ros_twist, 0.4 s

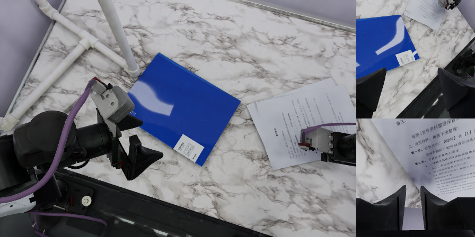R 335 -434 26, -3 1 -100, 99 13 -3, 28. L 193 74 242, 59 -69 -42, -59 -72 37, 91. Camera 129 -11 748, 23 7 -97, 29 -96 0

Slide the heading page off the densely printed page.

right_twist: {linear: {x: -0.001, y: 0.000, z: -0.015}, angular: {x: 0.00, y: 0.00, z: 0.00}}
right_gripper: {position: 0.027}
left_twist: {linear: {x: 0.000, y: 0.000, z: 0.000}, angular: {x: 0.00, y: 0.00, z: 0.00}}
left_gripper: {position: 0.091}
